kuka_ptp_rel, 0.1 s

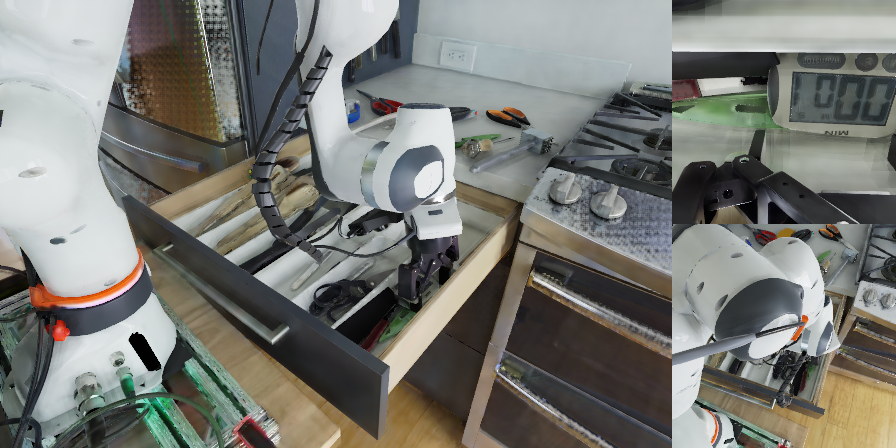R joints -24 28 -5 -137 -33 168 91, 435 -235 -137, -1 -18 -98, 100 4 -1, 88. Camera -63 -514 412, 56 59 -57, 72 -70 -2

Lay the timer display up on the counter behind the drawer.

PTP_REL {A1 0.24, A2 0.14, A3 0.07, A4 0.10, A5 0.26, A6 -0.32, A7 1.10}
